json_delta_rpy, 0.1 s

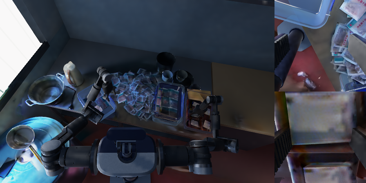R 400 -585 85, 0 1 -100, -30 -95 0, 63. L 502 155 264, -7 -10 -99, 82 -58 0, 73. Camera -128 -27 1410, 51 -3 -86, -1 -100 2

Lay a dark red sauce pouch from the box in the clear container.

{"right": {"position": {"x": 2.8, "y": 1.8, "z": 21.0}, "rotation": {"roll": 0.0, "pitch": 0.2, "yaw": 0.0}, "grip": 0.71}, "left": {"grip": 1.00}}
